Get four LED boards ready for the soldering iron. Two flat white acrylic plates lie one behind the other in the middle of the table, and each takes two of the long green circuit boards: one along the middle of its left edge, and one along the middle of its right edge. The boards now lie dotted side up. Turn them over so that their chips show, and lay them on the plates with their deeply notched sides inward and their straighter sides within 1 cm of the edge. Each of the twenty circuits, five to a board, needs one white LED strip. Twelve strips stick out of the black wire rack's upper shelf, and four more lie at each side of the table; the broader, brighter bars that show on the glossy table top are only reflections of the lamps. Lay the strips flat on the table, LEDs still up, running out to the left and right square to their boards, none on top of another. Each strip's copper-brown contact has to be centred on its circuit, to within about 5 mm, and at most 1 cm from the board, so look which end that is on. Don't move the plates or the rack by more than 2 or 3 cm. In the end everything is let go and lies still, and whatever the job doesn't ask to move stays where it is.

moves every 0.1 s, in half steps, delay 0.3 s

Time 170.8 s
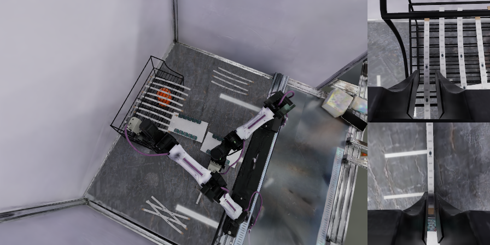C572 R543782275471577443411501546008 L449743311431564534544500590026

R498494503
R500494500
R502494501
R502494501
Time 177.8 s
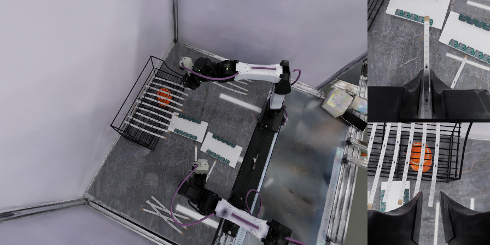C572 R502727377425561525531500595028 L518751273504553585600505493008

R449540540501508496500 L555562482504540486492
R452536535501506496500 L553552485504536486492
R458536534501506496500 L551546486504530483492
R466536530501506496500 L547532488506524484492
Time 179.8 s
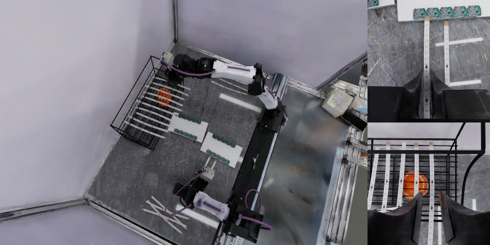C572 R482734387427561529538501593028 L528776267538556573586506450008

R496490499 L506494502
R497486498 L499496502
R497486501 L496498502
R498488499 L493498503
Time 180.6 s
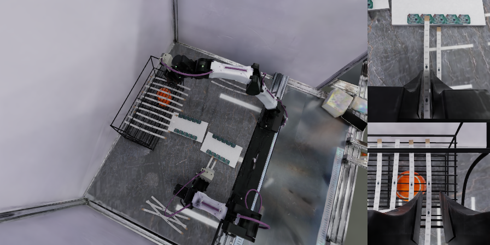C572 R481738389428563530538500592028 L531775267542552574587499451008

R501494498
R501494498
R497504501 L492510490
R492512504 L487518484500502500492
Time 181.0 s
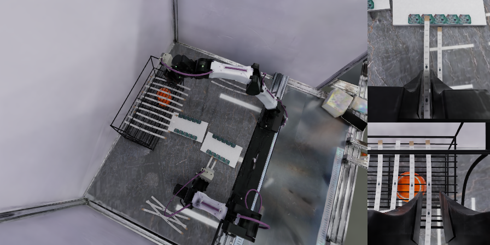C572 R481738389428562530538500592028 L531775267542552574587499451008

R492512504 L488518485
R489522505 L492520487
R489532505 L501518491
R491536506 L503518492
R494544506 L503522495
R497556505498502492500 L505524496
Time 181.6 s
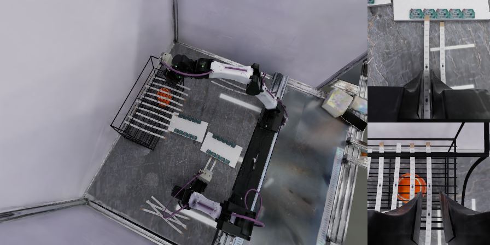C572 R480737389427561530538500592028 L529777266542552574587500450008

R501562503497502491500 L504524498
R502562504498502489500 L508522498
R503566502498502489500 L514522500
R503560502498502489500 L519518501496500495492
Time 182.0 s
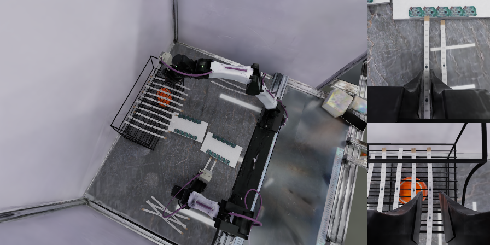C572 R479736389425559531538501592028 L528778266543552574586501450008

R503558502498502489500 L523518498494500494492
R503550502497502491500 L524516497494500491492
R503550502497502491500 L523514494494498491492
R503550502497502491500 L522514493494498491492
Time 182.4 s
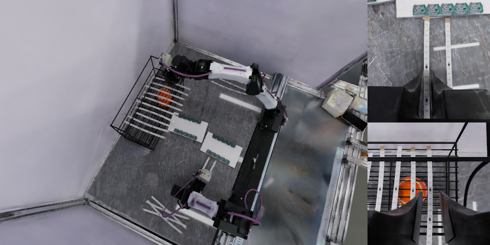C572 R479738389425559530538500592028 L527779267541552575586504450008

R503552502498502489500 L522514493494498491492
R505548503498502489500 L522512493494500491492
R505538503498502492500 L519510493496500492492
R506522502 L512506496
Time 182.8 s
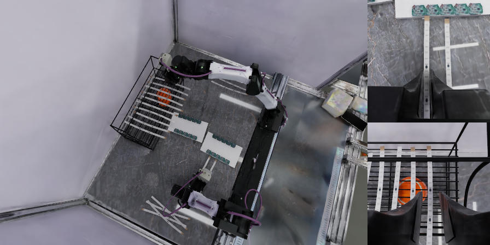C572 R478738389425559530538500592028 L527780267541552574586503450008

R503504502 L508506496
R501492503 L504504498
R501490503
R499490502
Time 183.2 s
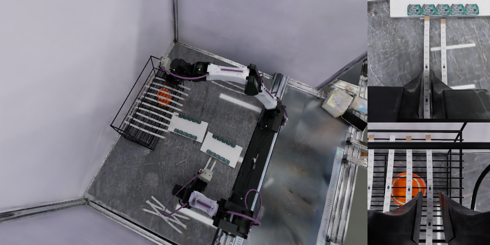C572 R479745389428563530538499592028 L529781266543552574587500450008

R499490502
R499490502
R500490500
R500490500
R500492500
R500492500
R500490500501500503471 L500502500499500502514
R500492500501500503471 L500502500499500502511
R500492500499500502482 L500500500499500502509
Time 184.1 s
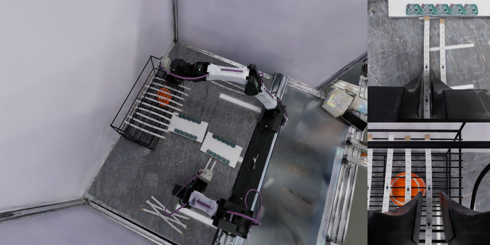C572 R479745389429563530539499592028 L530781266543552574587499450008

R500492500499500502493
R500494500499500502493
R500494500500500500493
R501494498 L497496501
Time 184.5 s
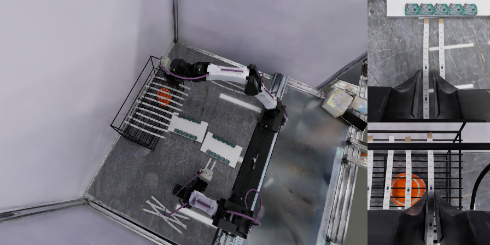C572 R479745389428563531539499592008 L530781266543552573586499450019

R501494498 L497492501
R501494498 L497476501
R501494498 L497460501
R504484498501500503493 L486440510499490502500
R508474496502500504493 L475424519497480501500
R518454491503498509493 L458422534494466498500
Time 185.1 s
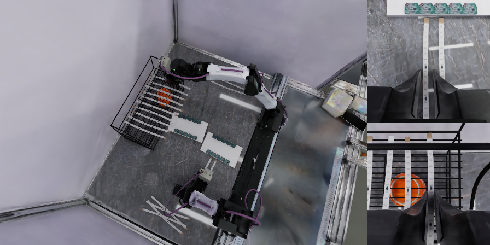C572 R479745390428563531539499592008 L530781266543553573587499450019

R529438486505498511493 L446424545492454497500
R547428476507492514493 L435430550491446496500
R556424467507484519493 L427432555491440496500
R568440459508476517493 L428440550491442496505
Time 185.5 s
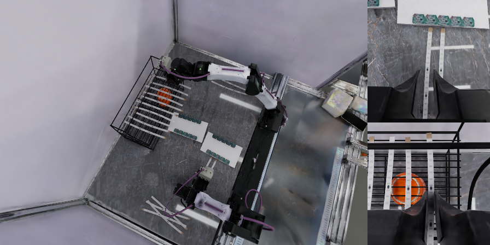C572 R481743389428562531539499592008 L529772268537554575591497458019

R567448454508470517493 L428444546492446497505
R562458450508466517493 L428442543494450501500
R536476461506472513493 L436448534498464506500
R538486461507468512493 L439444534499466509500
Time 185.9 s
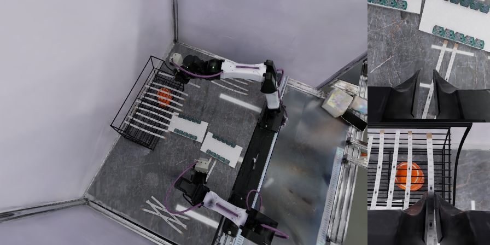C572 R492733386424558530536500593008 L524766274521559578598491480021

R545492458506466509493 L439442537501464510500
R567500451506462506493 L436436541499462512500
R547490462504468508493 L442440536503470514500
R546486461505466511493 L437436537503466514500
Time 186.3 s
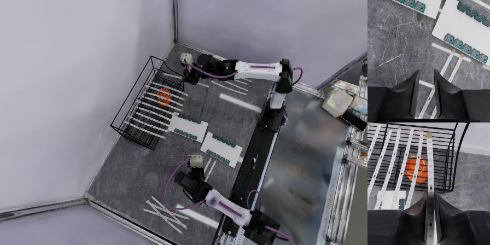C572 R501727381417552522526500597008 L520762278510563577599486499023

R549500456504462508493 L435434536501464513500
R562522450504458501493 L433430542501462513500
R568524445504454501493 L431426545501458513505
R569520440504450501493 L431432543499456509505
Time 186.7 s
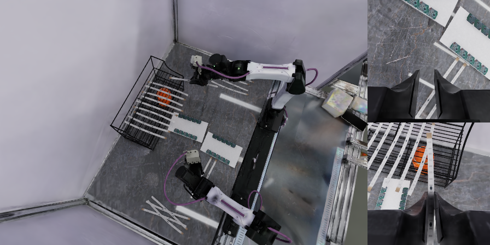C572 R511724376413548512514500599008 L516759281500567574598486513023

R566528441503450499493 L434440538497456508500
R567536439504448498493 L434444538496454507500
R573548438502448494493 L436446534495454504500
R573554438501450491493 L440448532495456504500
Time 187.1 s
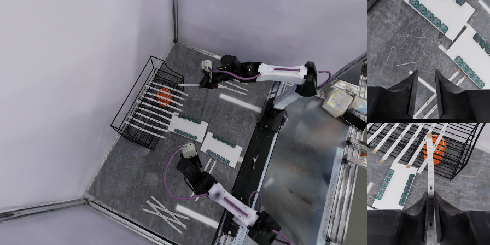C572 R523725370412547498497499600008 L510751287486568572595489529027

R574562436501448491493 L437446533495454504500
R574566436501446491493 L437448530492454504500
R572572440501448491493 L438450531494456506500
R572578440498448492493 L433454528494454506500
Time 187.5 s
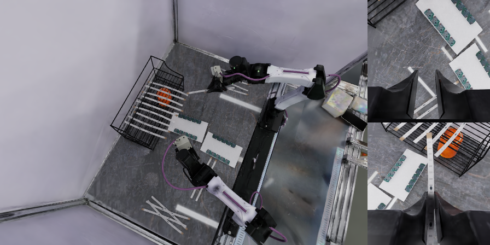C572 R533727364414547483479497598008 L504745292474571565588490546027

R570580439498448492493 L430460525495454504500
R569582440498448492493 L430460525495454504500
R568586442497448493493 L425462527494456506500
R567590444497448493493 L426466525494456506500
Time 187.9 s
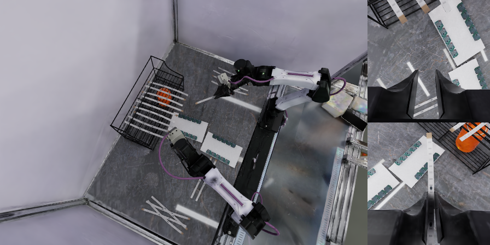C572 R543734358419549467461496592008 L498741297464575556578492562027

R569594443496448495493 L423468525494456506500
R554570452496458495493 L440474515496466507500
R553568453495458497493 L441476513494466506500
R554570455494456498493 L439476512494466506500
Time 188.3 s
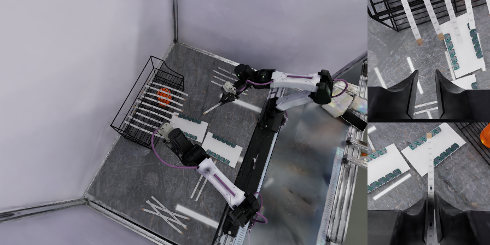C572 R551745353428552454444496583008 L489737301455577545565494576027

R565588450492454494493 L425470522496462507500
R558578452491460492493 L438478517496468507500
R558578450491460492493 L452484507494472506500
R556570453490462493493 L463486497494478506500
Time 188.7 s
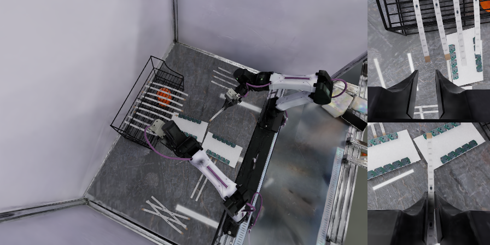C572 R557753349436553444432494573008 L482736305450579535553496584027

R559574451488462492493 L464480500496480507500
R558568452487464491493 L466480501497482508500
R552556455487468494493 L467484502497484508500
R545544458487472494493 L475488498497488508500
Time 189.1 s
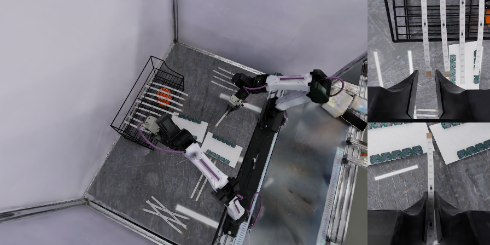C572 R563762346445555437422494563008 L476735307447581527544498590027

R544538460486476493493 L479488496499492509500
R541534460484478492493 L483486496500494507500
R543534461484480492493 L481482499501494510500
R544532460482482491493 L481482499501494510500
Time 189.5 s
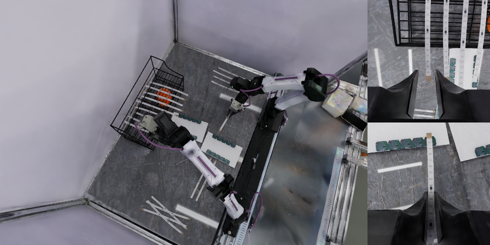C572 R566769344453557433416494554008 L474735308447581524539499592027

R544530460482482491493 L477482502502494511500
R541530460482482491493 L479486503503496509500
R537524462482486491493 L485492504503498507500
R536520464482488491493 L488494504504498505500
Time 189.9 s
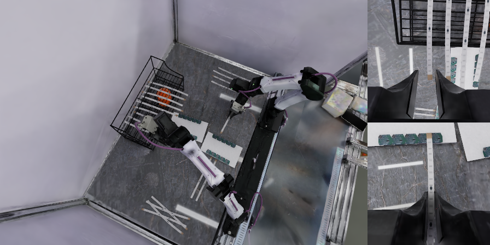C572 R568772343456557431413493550008 L474734307446581522538500592027

R533514465482490491493 L489494505
R529510467482490491493 L492494504
R529510467482490491493 L493496503
R529510467482490491493
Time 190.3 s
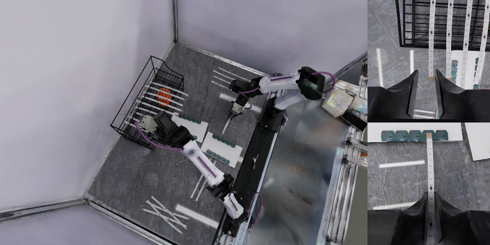C572 R570774342458558430412493547008 L472734307444580522537501593027

R527510470482492491493
R521506476487494494493
R511500483492496497493
R504496491
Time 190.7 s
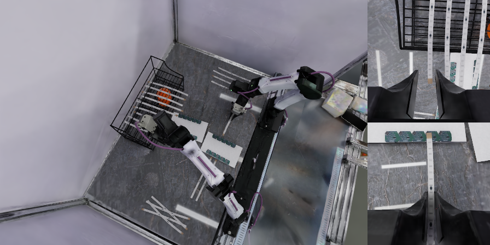C572 R571775341460556427411496546008 L472733308443579523537500593027

hold
hold
R498498503
R498500503
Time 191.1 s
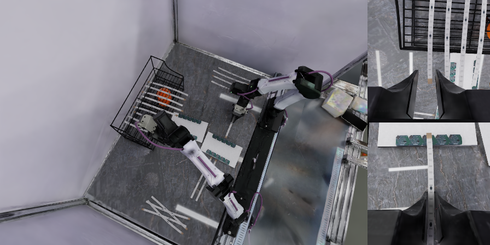C572 R573775338463553424410500544008 L472733308443579523537500593027

R498498503
R498500503
R498500503
R498500503
R498500503
hold
R506508513 L505516503
R510514521 L507528504
R511514519 L505530503
R512522515 L506526499
R507524507 L503504499
R507524504501498498493 L503498499504502505500
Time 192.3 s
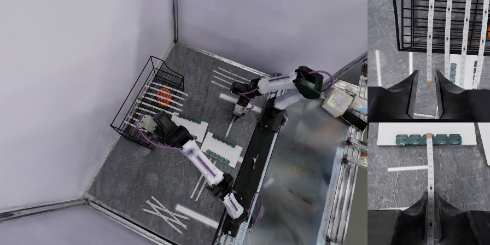C572 R574775339463553424410499544008 L471737308444580522537501593027

R505526503 L505490496504502505500
R502524501 L504476498506502506500
R499524502 L506476494506502506500
R496522499 L507474493506502506500
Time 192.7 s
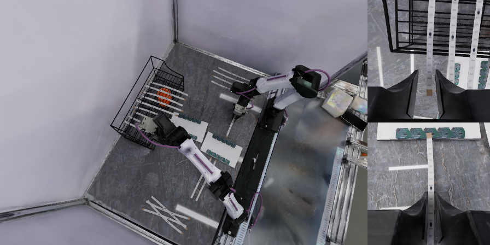C572 R575778340464554424410500543008 L471743308445581520537502593027

R495520497 L507474493504502505500
R495516497 L507470493504502505500
R497514493 L506470494504502505500
R498512496 L506470494504502505500
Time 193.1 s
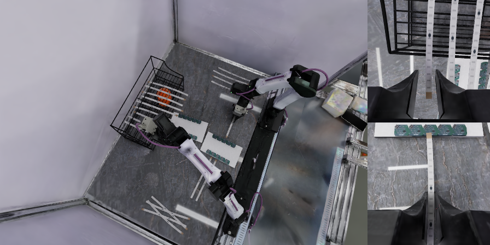C572 R575780340463553424410499543008 L471744309445581520537502593027

R501512498 L506468494504502505500
R503512499499502494493 L506472494
R504512498500502493493 L506480494
R506512499500502493493 L504496498
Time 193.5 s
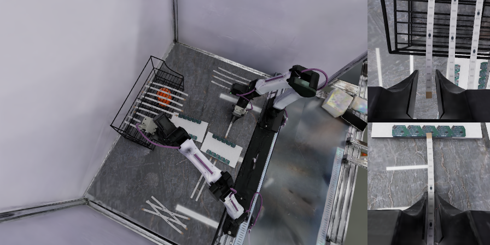C572 R574780339463553424410498543008 L471744308444580521537501593027

R506510499 L503510499
R503508502 L500514500
R501504503 L500514500
L499510502
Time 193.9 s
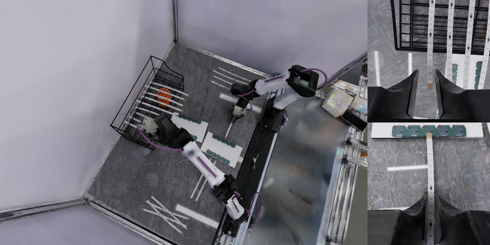C572 R574781339463553424410500543008 L472739308442578523537499593027

L499510502
L499510502
L499510502
L499510502
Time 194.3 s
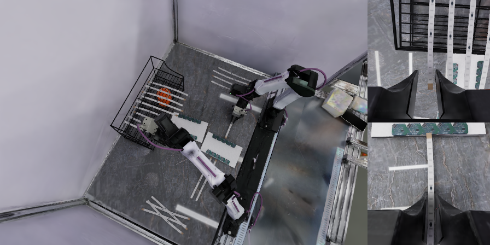C572 R574782339463554424410501544008 L472739308442579523537500593027

L501510503
L502510504
L504512505
L504510505
L504508505
L503508502
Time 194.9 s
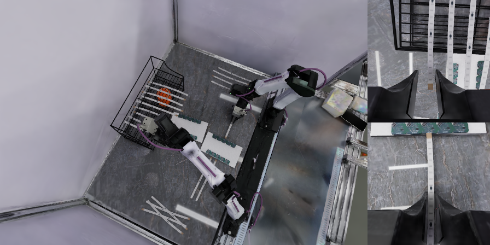C572 R574782339464554424410501544008 L472739308443579523537500593027

L502508501
L502508501
L502508501
L501506503
L502506501
hold
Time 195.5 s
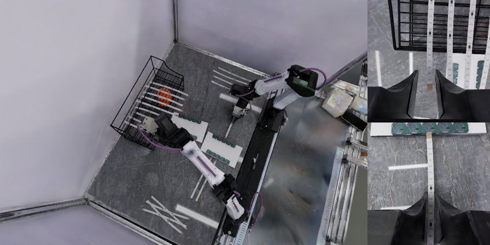C572 R574782339464554424410501544008 L472740308443579523538500593027

hold
hold
L497496501
L498496499
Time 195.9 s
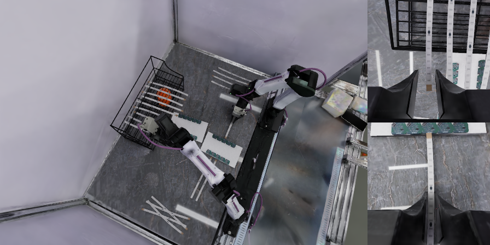C572 R574782339464554424410501544008 L473741308443579522538501593027

L500496500
L498496499
L498496499
L498496499
R498498499499500502517 L500496500502500501472
R498498499499500502517 L500496500502500501472
R498498499499500502514 L500496500502500501482
L500498500500500500492
L501498498500500500492
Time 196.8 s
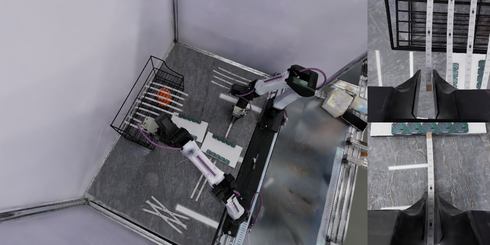C572 R574782339464554424410501544016 L472741308443579523538501593013

L501496498500500500492
hold
R500498500
R500496500
R500480500
R500466500
R488444504500508500500 L508486496503500507492
R478432507499516497500 L514476493504500512492
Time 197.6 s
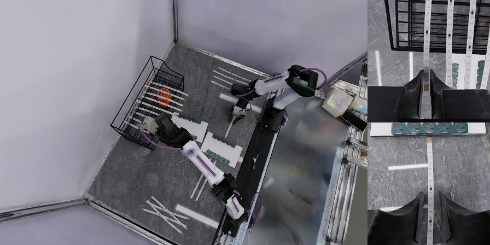C572 R574781339463554425410500544024 L472741308443579523538501593008

R468434512497528493500 L539464481508500520492
R460442517496538488500 L562456469511500524492
R463462519497538483500 L562450472512500525492
R457468524498540484500 L560446475514500529492
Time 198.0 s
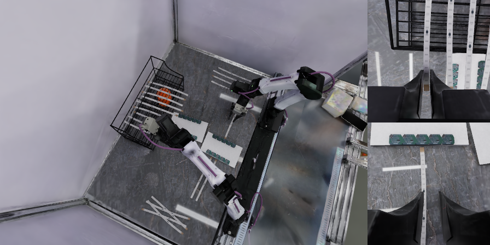C572 R571772340458553426412495547024 L473741308442578523538501593008

R451466530501542488500 L551446481518496531492
R446462531501542491500 L559460472516496530492
R455468528503536495500 L541464482515494524492
R448464530503538495500 L541460482515496524492
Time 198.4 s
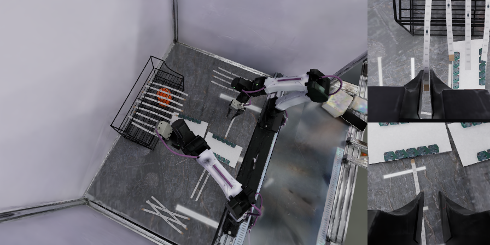C572 R566765341450553432419500559024 L486738302436572527540502591008

R444462533503542495500 L544460481515498524492
R441458535505542496500 L554472473512500522492
R432448541506548499505 L563470475513510521492
R427442545506554499505 L560466478514514522492
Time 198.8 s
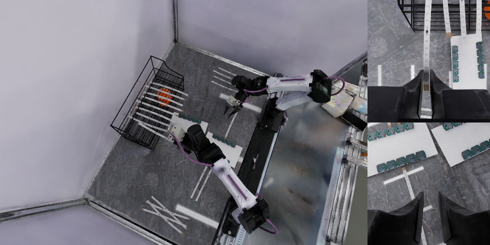C572 R561760343443555439429503570024 L496734298430565530541502591008

R437452540506548499500 L540474483511512517492
R433448542506550499500 L537480491506522513492
R431450545504554498500 L536484497502530511492
R441460542504548498500 L530496498499530509492
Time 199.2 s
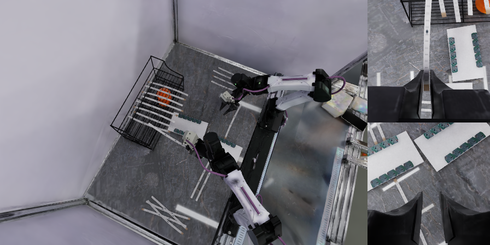C572 R553753346434557451442503581028 L508732293428558538547501588008

R437458544502552497500 L541496503498540506492
R434458548503556495500 L544494510499546504492
R442464543502548497500 L538498511498540503492
R438460545504550498500 L544500510496546502492
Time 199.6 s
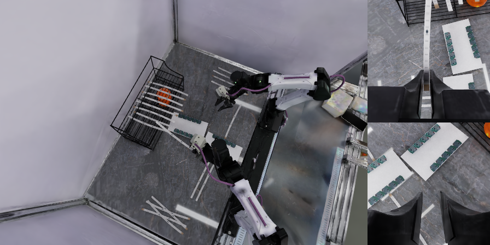C572 R545744349426557464457503590028 L513731290430554546556502583008

R439462551503554495500 L547500512496550502492
R444470544503548495500 L542504509496544502492
R436470549503550495500 L542508509497544501492
R434476555503554495500 L545512511496546502492
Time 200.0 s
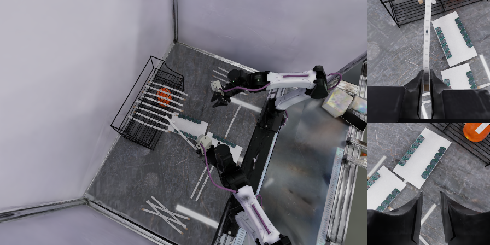C572 R538738352422558478474503597028 L519730290439555557569503572008

R436480553503550495500 L541518511494542501492
R429482556505550496500 L542522516494544501492
R427486559505550496500 L543524519497544501492
R421486560506550499500 L543528519496544499492
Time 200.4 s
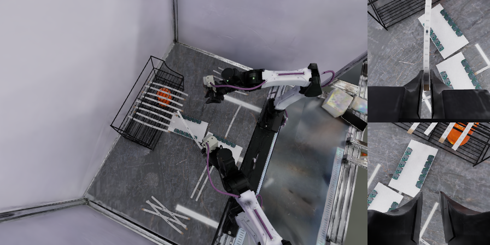C572 R528732355420560492492503600028 L525731291451556567582503558008

R417492563506548499500 L545532526497546501492
R419498564506548499500 L544530532499546502492
R420498562506546499500 L542534535499546502492
R419504564506542499500 L544546542497548501492
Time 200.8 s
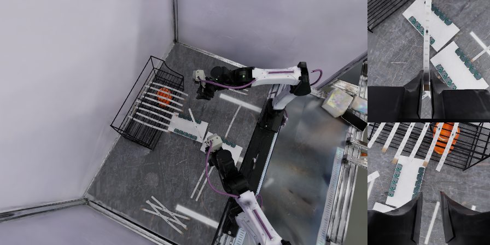C572 R517729360421561506510503600028 L531735292464559572591504542008

R419510564507538497500 L549556549496552499492
R431512560507532497500 L548554547497548501492
R434518562506528499500 L548558551497548501492
R440524561506524499500 L548560554498548499492
